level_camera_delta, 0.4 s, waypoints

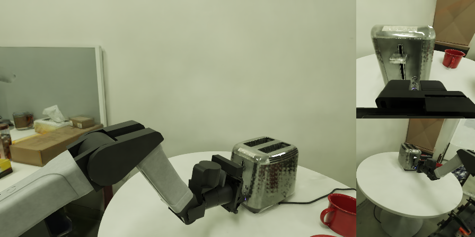R 207 403 545, 82 16 55, 56 0 -83, 0. Camera 445, 0 25 97, 100 -1 0

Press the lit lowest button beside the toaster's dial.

R490491493500499500500
